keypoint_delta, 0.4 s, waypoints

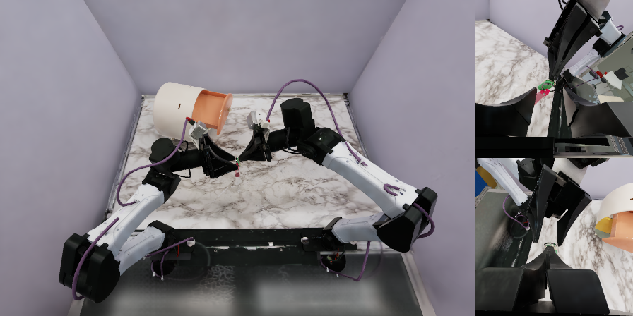R 16 552 319, -95 27 -13, -13 2 99, 2. L -19 570 314, 98 -6 21, 14 -54 -83, 56. Camera 852, 0 87 49, 100 0 0

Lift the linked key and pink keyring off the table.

R501500501499502505500502496 L501511496502516499494458511
